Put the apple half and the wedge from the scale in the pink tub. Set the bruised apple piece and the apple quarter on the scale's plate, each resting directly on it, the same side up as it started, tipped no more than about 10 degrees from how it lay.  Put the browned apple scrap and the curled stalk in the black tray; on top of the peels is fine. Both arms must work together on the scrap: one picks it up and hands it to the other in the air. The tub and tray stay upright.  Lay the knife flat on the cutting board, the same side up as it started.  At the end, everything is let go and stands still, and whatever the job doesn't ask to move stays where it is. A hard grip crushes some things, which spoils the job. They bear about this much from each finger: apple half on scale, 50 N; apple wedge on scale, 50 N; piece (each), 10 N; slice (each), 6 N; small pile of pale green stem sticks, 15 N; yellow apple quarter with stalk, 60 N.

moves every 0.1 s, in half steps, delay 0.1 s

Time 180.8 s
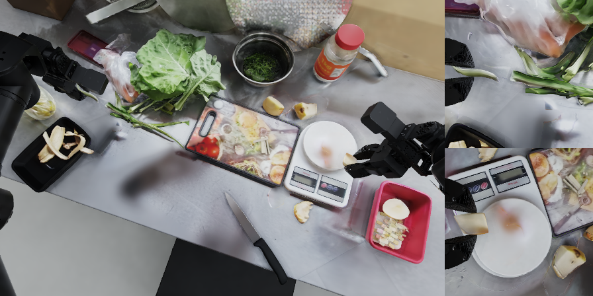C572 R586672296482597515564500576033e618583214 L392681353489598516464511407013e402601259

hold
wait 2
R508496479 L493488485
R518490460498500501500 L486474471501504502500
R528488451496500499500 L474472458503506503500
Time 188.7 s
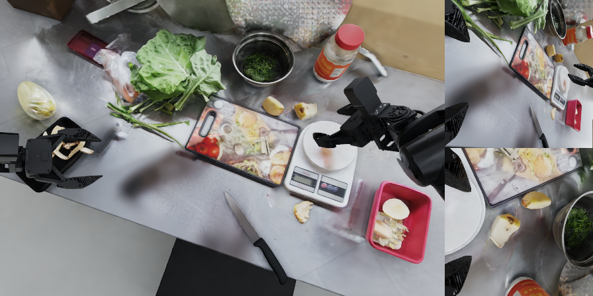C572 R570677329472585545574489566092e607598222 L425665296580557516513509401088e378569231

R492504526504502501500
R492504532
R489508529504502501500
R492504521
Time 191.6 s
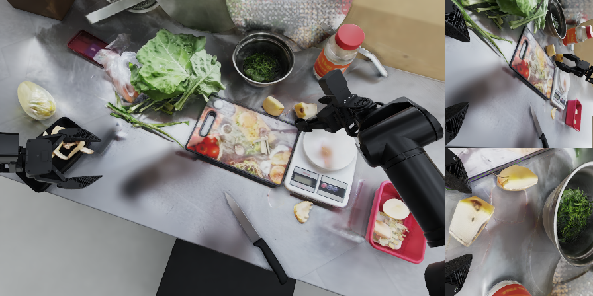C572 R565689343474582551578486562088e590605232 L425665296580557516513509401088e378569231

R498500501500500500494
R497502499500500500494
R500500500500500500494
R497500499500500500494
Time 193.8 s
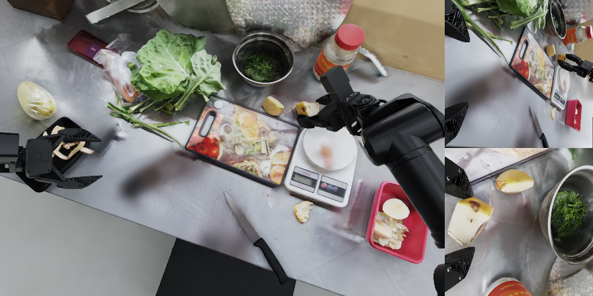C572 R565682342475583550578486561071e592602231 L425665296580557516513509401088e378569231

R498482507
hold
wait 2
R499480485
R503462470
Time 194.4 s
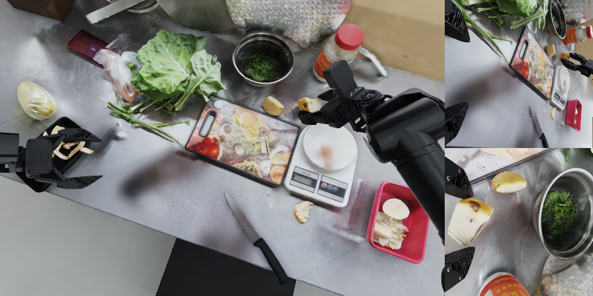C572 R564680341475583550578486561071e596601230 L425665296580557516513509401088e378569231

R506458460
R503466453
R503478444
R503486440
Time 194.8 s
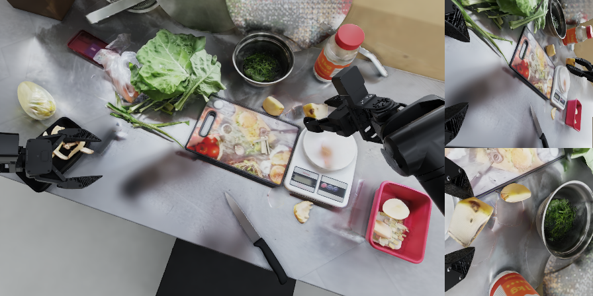C572 R566673332475582551578486561071e605600223 L425665296580557516513509401088e378569231

R503490440
R503492440
R503498440
R505502446
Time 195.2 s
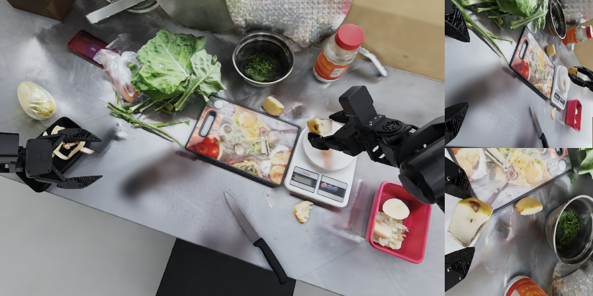C572 R567672319475582551578486561071e613601214 L425665296580557516513509401088e378569231

R503504463
R501510472e510518473
R501514477e507518477
R500516475
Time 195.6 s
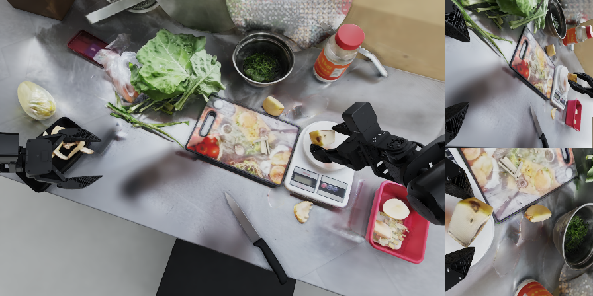C572 R568674313475582551578486561071e616603208 L425665296580557516513509401088e378569231

R502512480
R500508487
R500508494
R497510499
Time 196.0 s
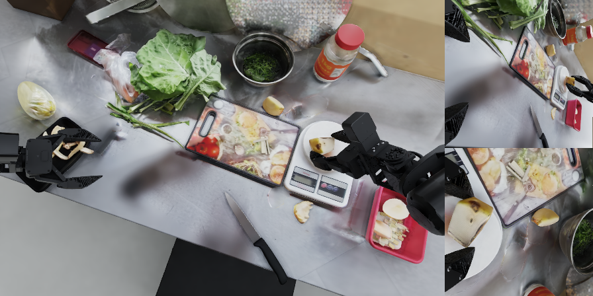C572 R568676310475582551578486561071e617605206 L425665296580557516513509401088e378569231

R500512500
R502514499
R499514498
R497512499
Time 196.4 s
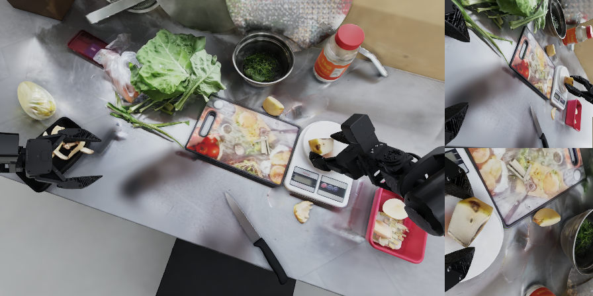C572 R569678310475582551578486561071e617605205 L425665296580557516513509401088e378569231

R497508499
hold
hold
hold
R498500501501500502514
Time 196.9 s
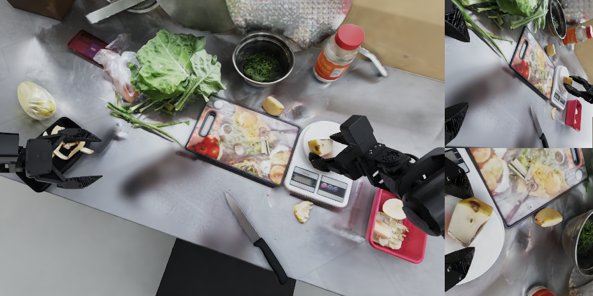C572 R568679310475582551578486561071e617606205 L425665296580557516513509401088e378569231

R498500501501500502509
R502500499500500500506
hold
hold
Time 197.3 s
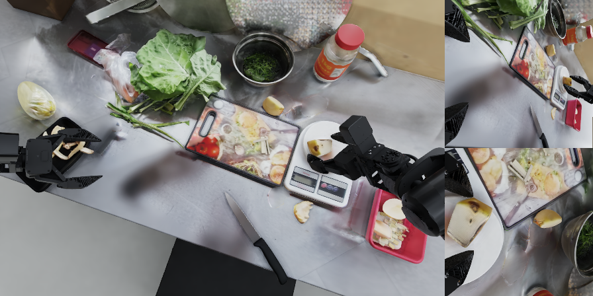C572 R568679310474582551578486561080e617605205 L425665296580557516513509401088e378569231

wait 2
R503470491
R504440482
R492428501503498503500
R478434518504496505500
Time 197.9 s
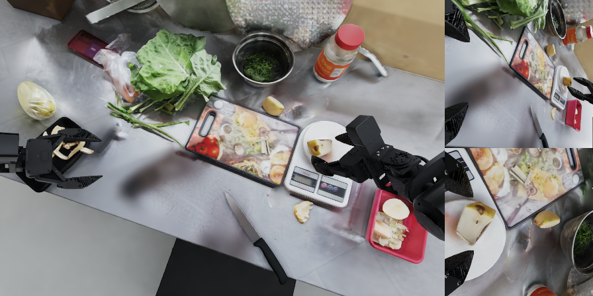C572 R569670308474582551578487561080e618603205 L425665296580557516513509401088e378569231

R466464532503494508500
R459484547503492508500
R461506549503492508495
R459510549503492508495
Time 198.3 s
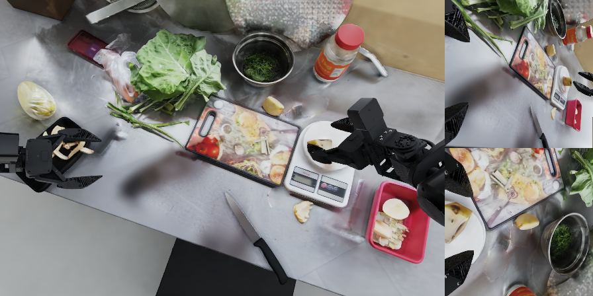C572 R561665316466579551575490565079e615602210 L425665296580557516513509401088e378569231

R463516546501492508494
R459514547501492510494
R463516548501494508494
R463518548501494508494
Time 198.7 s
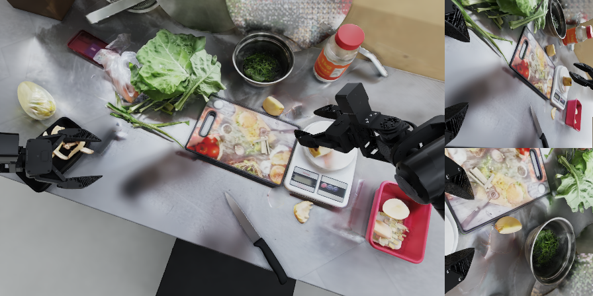C572 R553668326458576550572494569071e608604218 L425665296580557516513509401088e378569231

R463520548501492508494e451516537
R466522543499494509494e451516535
R477516527498498507500
R482514523499498504500
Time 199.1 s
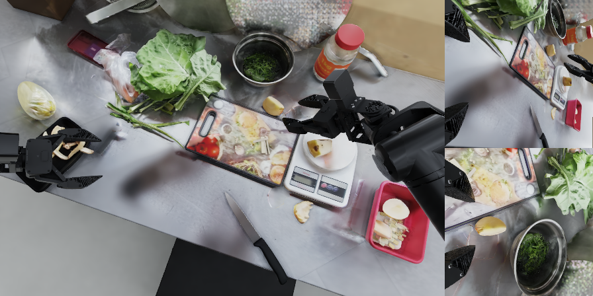C572 R547672334452573548569498572064e600606224 L425665296580557516513509401088e378569231

R481516525501496504500
R478516522
R487512517499498503500
R488510515
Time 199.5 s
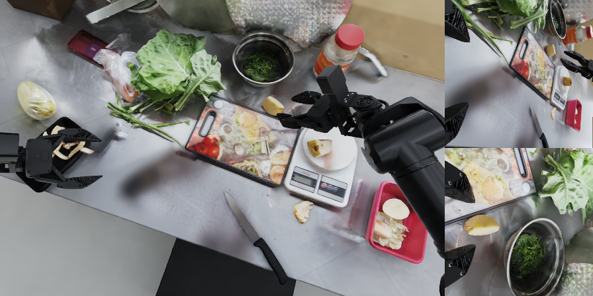C572 R543674338449572547567500574064e595606228 L425665296580557516513509401088e378569231

R492512513
R490512508501498502500
R492508507
R496510506
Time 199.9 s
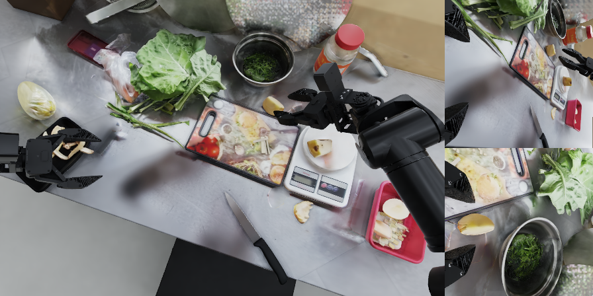C572 R542676341448571547567500574064e591606230 L425665296580557516513509401088e378569231

R491512505
R489510506501498502500
R492508503
R497506499
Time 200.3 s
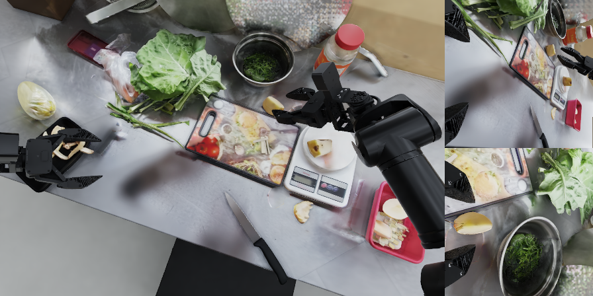C572 R541677342447570547567500575064e589607231 L425665296580557516513509401088e378569231

R497504497
R497502497
R497502497
hold
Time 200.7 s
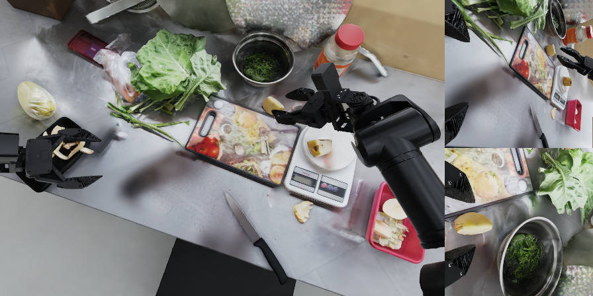C572 R541677342447570547566500575064e588607231 L425665296580557516513509401088e378569231

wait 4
R494520506
R485540511498500501500
R482548508
R485540507
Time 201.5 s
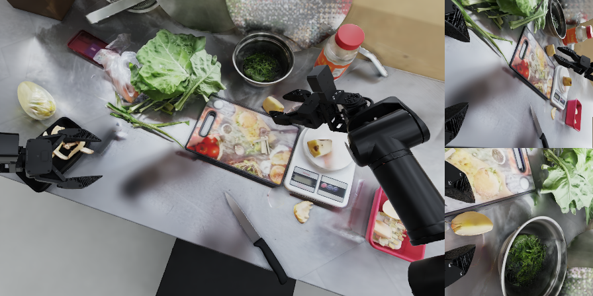C572 R538683344446570546566501575064e583608233 L425665296580557516513509401088e378569231

R494530506
R493526504
R496514501499502498492
R497506499499500498492
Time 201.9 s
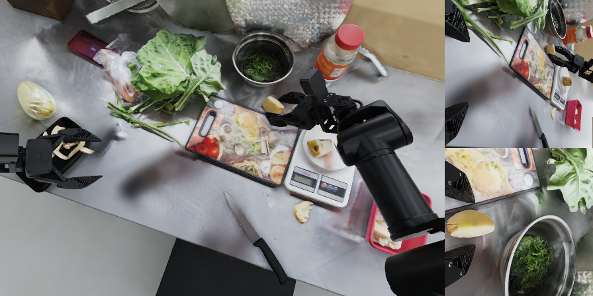C572 R538688344447571546567501574062e577609235 L425665296580557516513509401088e378569231

R496498501500498500484
R501498502500500500484
R497494503500500500484
R499496503500500500484
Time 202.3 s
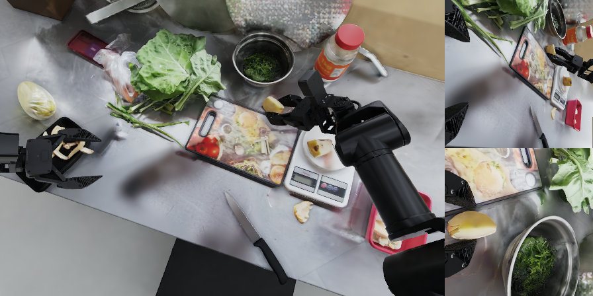C572 R537689344447571546567501575043e576609235 L425665296580557516513509401088e378569231

R501498502501500502486
R498498501501500502488
R498500501500500500492
R498500501500500500492
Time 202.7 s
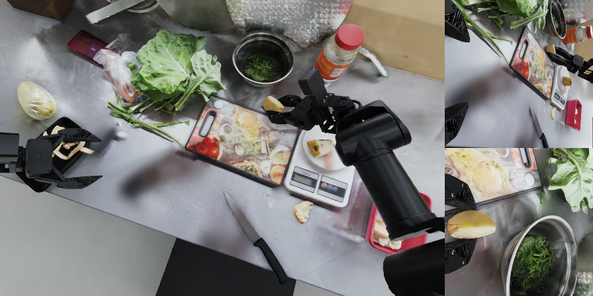C572 R537688344447571546567501575041e577609235 L425665296580557516513509401088e378569231

R500486500500500500492
R500472500
R501452504
R501442504
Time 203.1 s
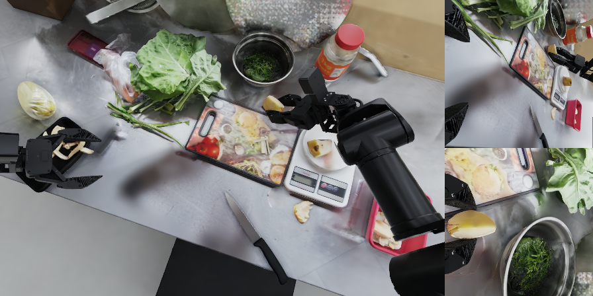C572 R537684344447572545567502574041e580608234 L425665296580557516513509401088e378569231

R499460504
R499484504
hold
hold
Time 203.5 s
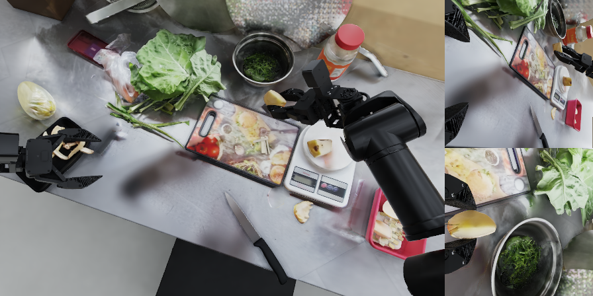C572 R537679345447571546566501575041e585606233 L425665296580557516513509401088e378569231

hold
R520490489
R539480479
R551474475
R548472474
R546472472
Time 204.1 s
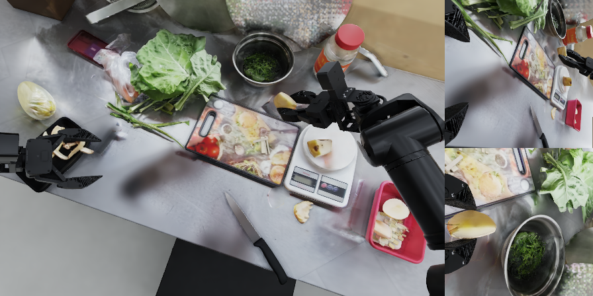C572 R546675340447571546567501575041e594606229 L425665295580557516513509401088e378569231

R549472471502502499490
R549474471
R549476471
R549478469
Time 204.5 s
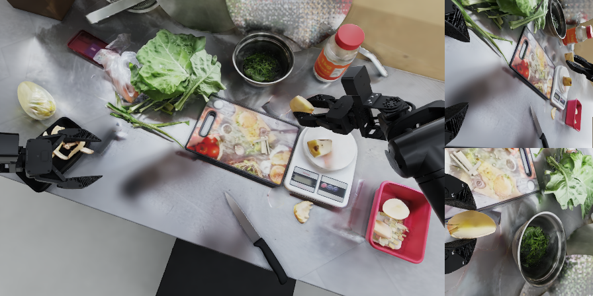C572 R556669334448571547567500574041e604604222 L425665295580557516513509401088e378569231

R549480469
R551482468501502502490
R553484468
R554488467
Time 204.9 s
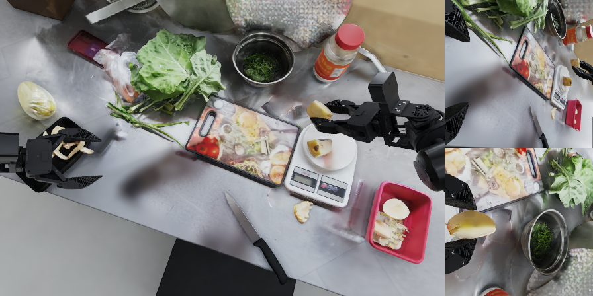C572 R567666327448571548568501573041e612602215 L425665295580557516513509401088e378569231

R551488470
R553496470
R553502468e522508463
R551520468e514514466
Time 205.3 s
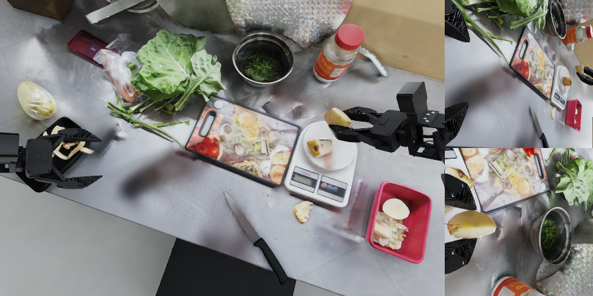C572 R578665321448571548568501573041e617602208 L425665295580557516513509401088e378569231

R540528474
R528524482498502501490
R518526490
R509528495
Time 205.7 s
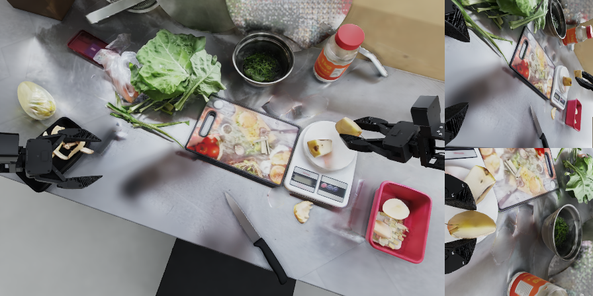C572 R584669318448570548568501573041e619604204 L425665295580557516513509401088e378569231

R508532493
R502528493
R501520496
R501518497
